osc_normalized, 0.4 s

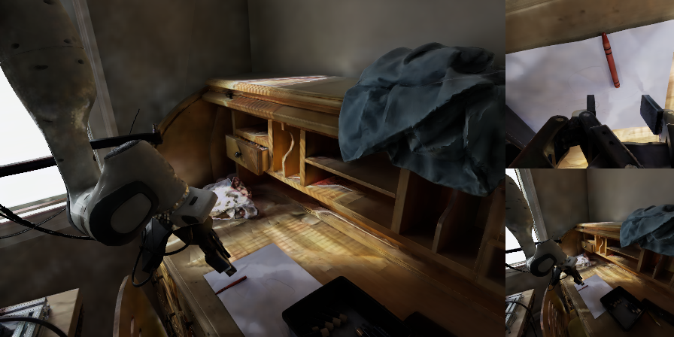R 475 142 73, 47 -2 -88, 3 100 -1, 45. Camera 369 -392 529, 30 87 -39, 94 -35 -6

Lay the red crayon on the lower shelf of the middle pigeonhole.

[-0.084, -0.021, -0.144, 0.005, 0.010, 0.014, 0.26]
